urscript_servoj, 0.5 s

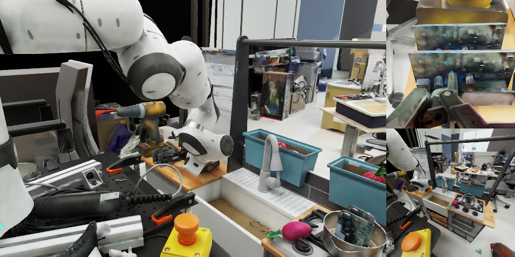R joints -7 88 33 -70 46 137 43, 601 378 30, -7 90 -43, 100 7 -1, 56. Camera 70 -558 512, 53 79 -31, 83 -56 0
servoj([-0.1301, 1.5421, 0.5776, -1.2253, 0.8098, 2.3928, 0.7441])
rq_move(98)

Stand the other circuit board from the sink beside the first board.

servoj([-0.1491, 1.5086, 0.5694, -1.2645, 0.8151, 2.3887, 0.7390])
rq_move(51)
